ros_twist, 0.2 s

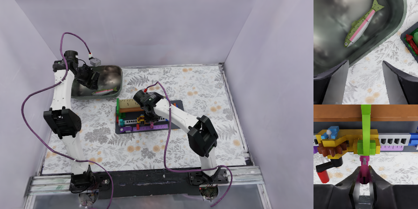R 291 -20 102, 26 2 -96, 5 -100 -1, 16. L 502 310 169, 39 -32 -87, -60 -80 2, 59. Camera -81 -27 966, 48 -3 -88, -4 -100 1

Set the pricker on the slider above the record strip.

right_twist: {linear: {x: 0.001, y: 0.005, z: -0.019}, angular: {x: -0.02, y: -0.03, z: 0.04}}
right_gripper: {position: 0.000}
left_twist: {linear: {x: 0.000, y: 0.000, z: 0.000}, angular: {x: 0.00, y: 0.00, z: 0.00}}
left_gripper: {position: 0.060}
